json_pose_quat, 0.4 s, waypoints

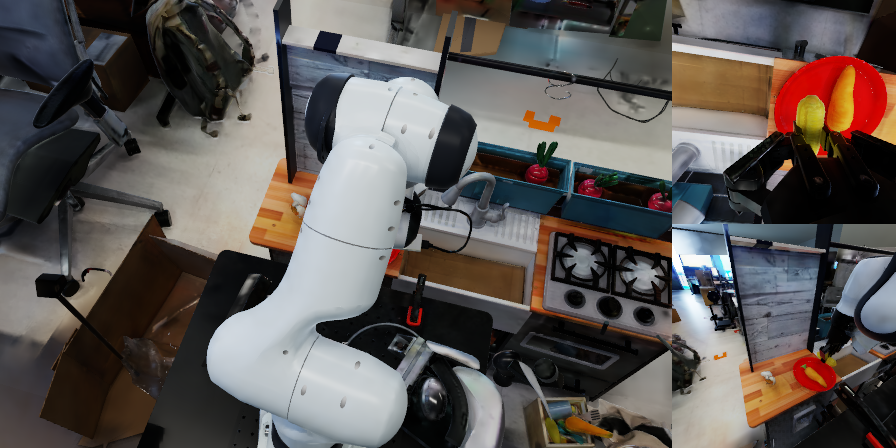R 518 -5 83, 16 3 -99, -18 98 0, 26. Camera -185 -96 1265, 50 15 -85, 29 -96 0
{"arm": {"position": [0.518, -0.005, 0.083], "rotation": [0.084, -0.089, 0.992, 0.008], "gripper": 0.026}}

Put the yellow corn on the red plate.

{"arm": {"position": [0.524, 0.000, 0.079], "rotation": [0.087, -0.090, 0.992, 0.010], "gripper": 0.000}}
